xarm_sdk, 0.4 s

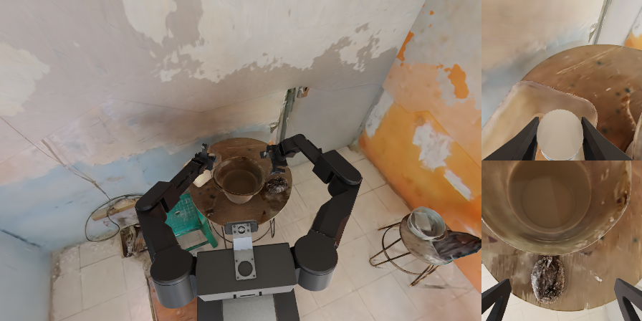R 538 -179 230, 10 44 -89, 99 7 15, 98. L 669 114 163, 74 -45 -51, -51 -86 1, 39. Camera -164 7 1325, 56 -3 -83, -10 -99 -3
right.set_servo_cartesian([537.6, -178.5, 229.6, 170.6, -25.3, 98.0])
right.set_gripper_position(837)
left.set_servo_cartesian([669.4, 114.2, 162.8, 178.4, -59.4, -29.3])
left.set_gripper_position(335)

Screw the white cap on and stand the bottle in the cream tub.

right.set_servo_cartesian([536.6, -222.9, 179.1, 172.9, -28.5, 97.5])
right.set_gripper_position(847)
left.set_servo_cartesian([680.0, 120.5, 170.2, 179.0, -60.9, -29.6])
left.set_gripper_position(0)
